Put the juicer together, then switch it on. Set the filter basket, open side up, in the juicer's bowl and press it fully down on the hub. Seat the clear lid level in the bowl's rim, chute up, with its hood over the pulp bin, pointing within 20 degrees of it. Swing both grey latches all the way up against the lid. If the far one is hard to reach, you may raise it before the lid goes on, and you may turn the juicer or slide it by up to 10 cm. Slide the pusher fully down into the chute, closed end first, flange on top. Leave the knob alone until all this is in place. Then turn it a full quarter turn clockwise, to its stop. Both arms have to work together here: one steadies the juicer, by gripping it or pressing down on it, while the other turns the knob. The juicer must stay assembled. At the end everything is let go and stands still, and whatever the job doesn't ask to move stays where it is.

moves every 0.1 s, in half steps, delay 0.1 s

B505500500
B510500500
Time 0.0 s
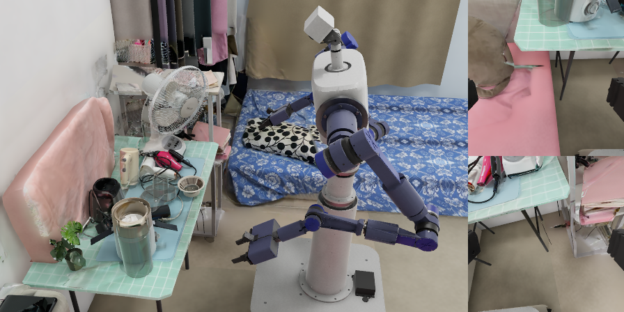C534 R534806766417556507523523594082e653771698 L504805555417555512515502599082e651766534 E500554

B515500500
B518500500
B519500500
B519500500
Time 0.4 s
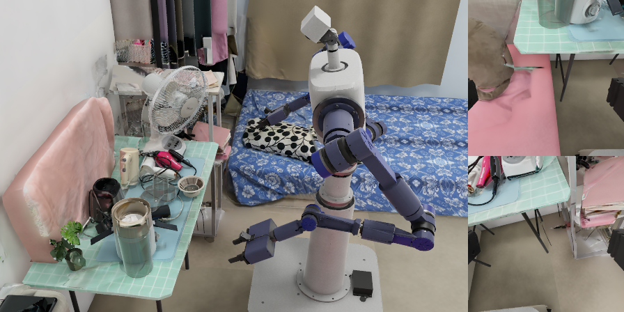C534 R531806767417556507523523594082e650771698 L500805555417555512515502599082e648766534 E500554

B519500500
B519500500
B519500500
B520500500
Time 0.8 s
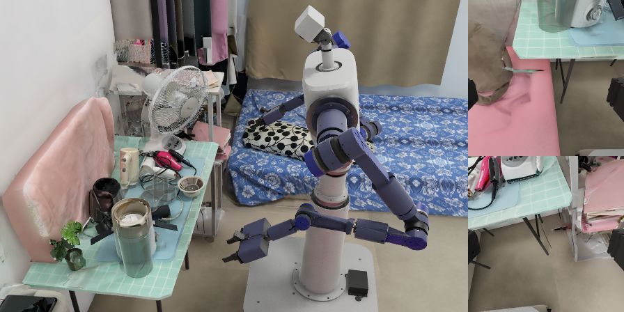C534 R526806768417556507523523594082e645771699 L495805556417555512515502599082e643766535 E500554

B520500500
B520500500
B519500500
B519500500
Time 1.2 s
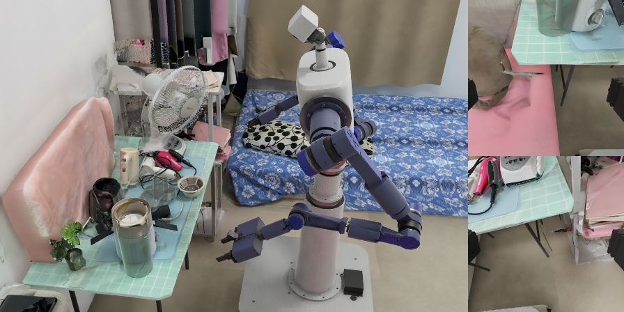C534 R521806768417556507523523594082e640771700 L490805557417555512515502599082e638766536 E500554

B519500500
B519500500
B519500500
B519500501
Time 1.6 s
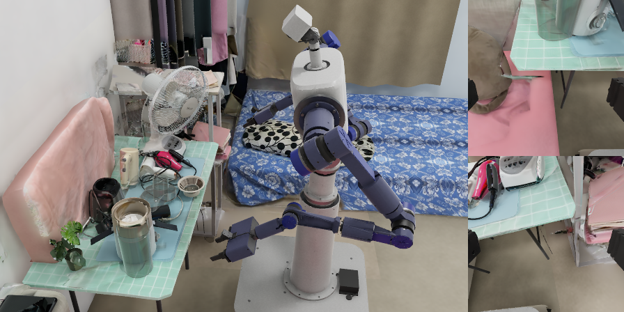C534 R516806769417556507523523594082e635771701 L485805557417555512515502599082e633766536 E500554

B519500500
B519500500
B519500500
B519500500
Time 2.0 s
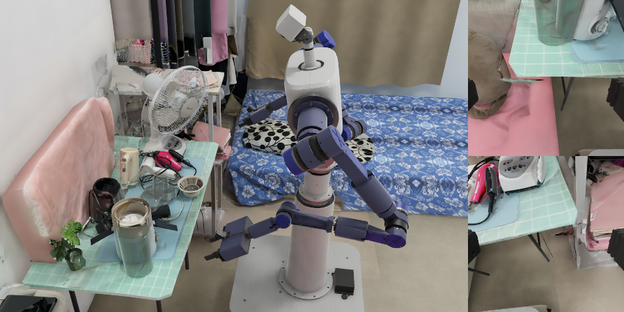C534 R511806770417556507523523594082e630771702 L480805558417555512515502599082e628766537 E500554

B519500500
B520500500
B520500500
B520500500
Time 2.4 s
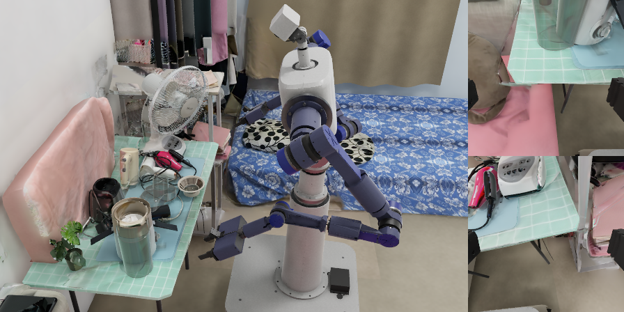C534 R506806771417556507523523594082e625771702 L475805559417555512515502599082e623766538 E500554

B519500500
B519500500
B519500500
B519500500
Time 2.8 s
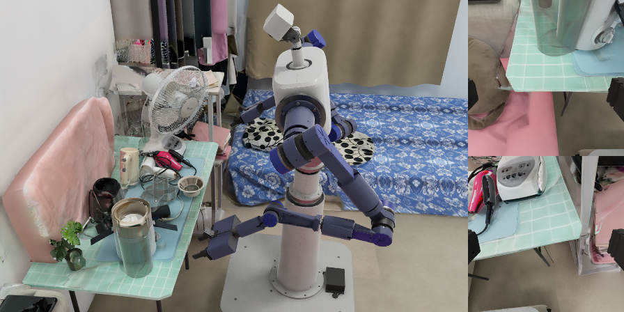C534 R501806771417556507523523594082e620771703 L471805560417555512515502599082e618766539 E500554

B519500500
B519500500
B519500500
B519500500
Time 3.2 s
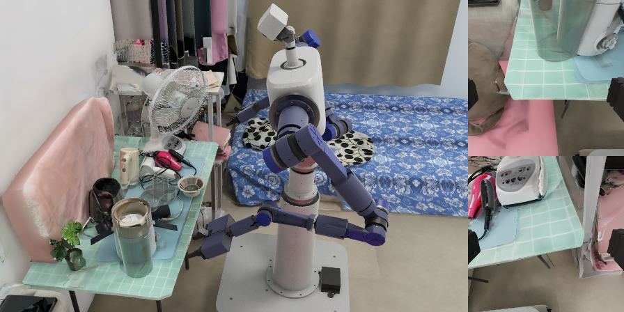C534 R496806772417556507523523594082e615771704 L465805560417555512515502599082e612766540 E500554

B519500500
B519500500
B519500500
B520500500
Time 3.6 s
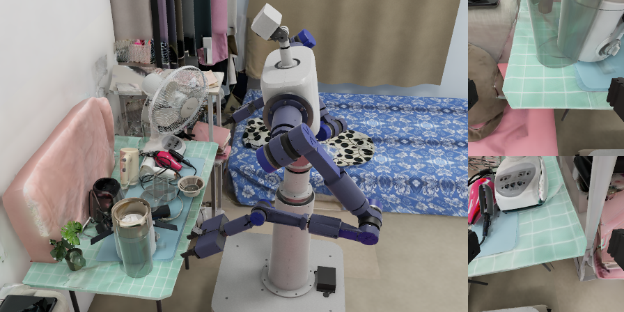C534 R491806773417556507523523594082e610771705 L460805561417555512515502599082e607766540 E500554

B520500500
B520500500
B519500500
B514500500
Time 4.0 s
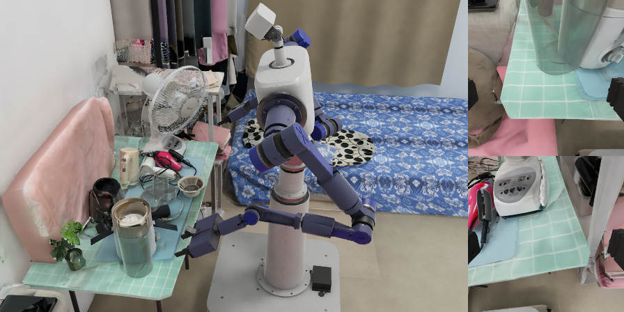C534 R485806774417556507523523594082e605771705 L455805562417555512515502599082e603766541 E500554

B509500500
hold
hold
hold
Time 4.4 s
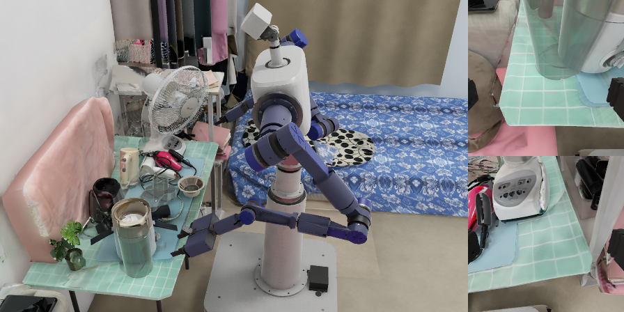C534 R483806774417556507523523594082e602771706 L452805562417555512515502599082e600766542 E500554

hold
L512476539506502487468
L522452576512502474468
L524440589514502470480
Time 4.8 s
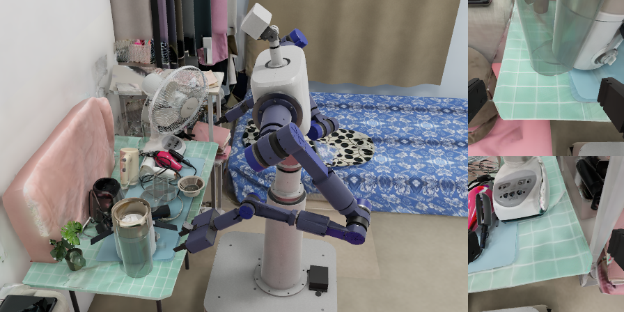C534 R483806774417556507523523594082e602771706 L455802567422561514516498599063e596769543 E500554

L524438589514502470494
L522436590514504472500
L520436590514504474500
L508460553510502486500
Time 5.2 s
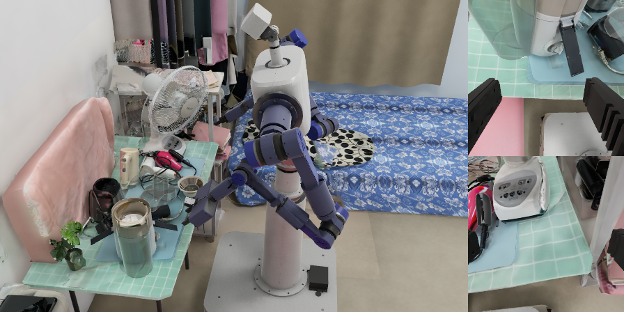C534 R483806774417556507523523594082e602771706 L461790586438576521515485598051e578784555 E500554

L496484517
hold
hold
hold
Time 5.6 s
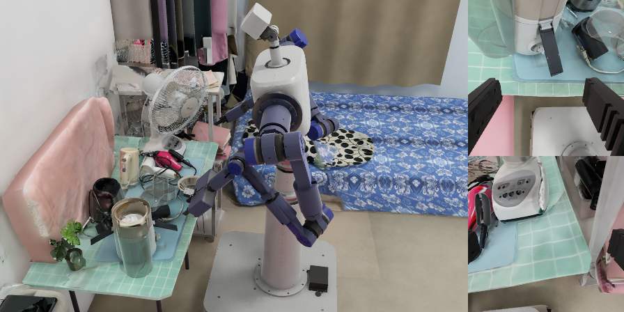C534 R483806774417556507524523594082e602771706 L460787591441577524516482597051e566790562 E500554

L498504514502500498500e492502503
L490514554507504495500e475510508
L480528604515508492500e451516512
L476540645520510485500e429522515
L480548671521512479500e410524520
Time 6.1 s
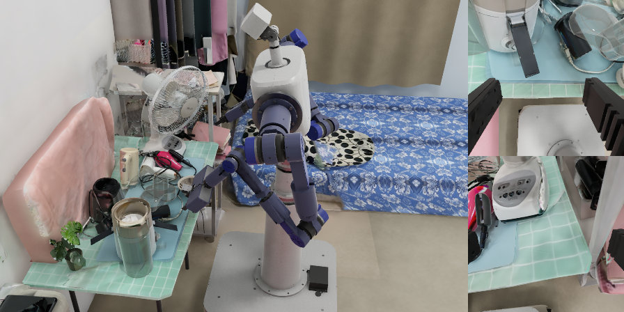C534 R483806774417556507524523594082e602771706 L458791606446578532517473595051e559792564 E500554

L487554680520514475500e398520524
L496560675516512471500e394514524
L502564660509506468500e391508525
L506564635505502467500e392502525
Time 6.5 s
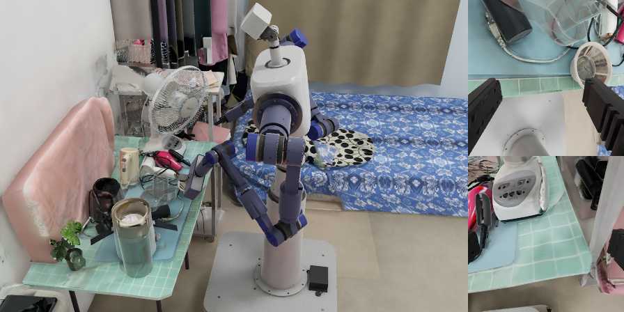C534 R483806774417556507523523594082e602771706 L457804643466582546516456589051e539795569 E500554

L506560606499500470500e402496521
L504552578496498474500e416492519
L500540553495496481500e438492516
L498522529496498488500e463494510
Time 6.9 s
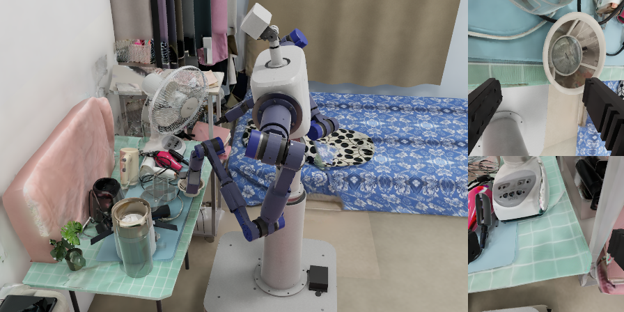C534 R483806774417556507523523594082e602771706 L458817664484588546504454589051e521795573 E500554

L500508510e486498504
hold
hold
hold
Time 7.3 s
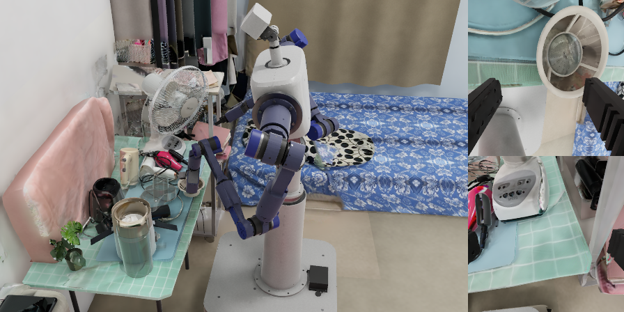C534 R483806774417556507524523594082e602771706 L458818666487588545502455589051e517794574 E500554

hold
L492530515e502500502
L480590540e503500504
L480604542e502500502
L491554518e502500500
L498512502
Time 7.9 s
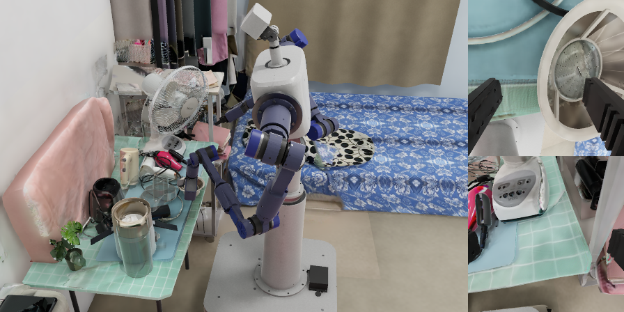C534 R483806774417556507524523594082e602771706 L455833672487589544502455589051e517794575 E500554

hold
hold
hold
L500502502500500500460
L500504502500500500460
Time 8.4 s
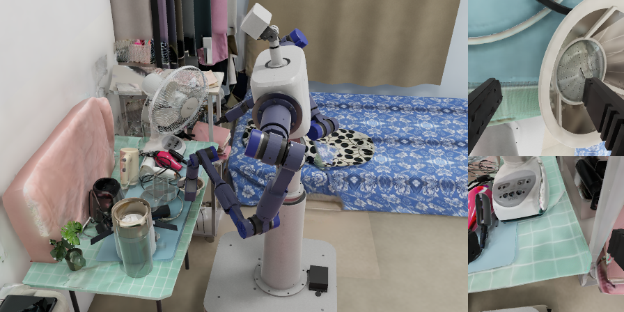C534 R483806774417556507524523594082e602771706 L455834672487589545502455589044e517794575 E500554

L500502502500500500462
L500502500500500500478
L498500500500500500494
L500500500500500500494
